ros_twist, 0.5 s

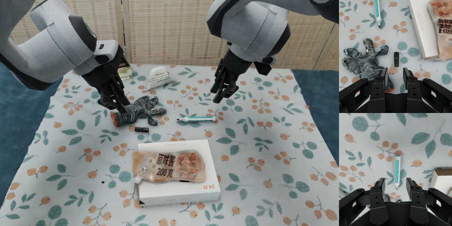R 596 -173 116, -1 31 -95, -100 -5 -1, 38. L 544 108 111, -3 -47 -88, -100 9 -1, 28. Camera -57 3 679, 71 -4 -71, -2 -100 4

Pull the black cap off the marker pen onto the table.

right_twist: {linear: {x: 0.000, y: 0.000, z: 0.000}, angular: {x: 0.00, y: 0.00, z: -0.01}}
right_gripper: {position: 0.038}
left_twist: {linear: {x: 0.000, y: -0.001, z: 0.001}, angular: {x: 0.00, y: 0.00, z: 0.00}}
left_gripper: {position: 0.028}
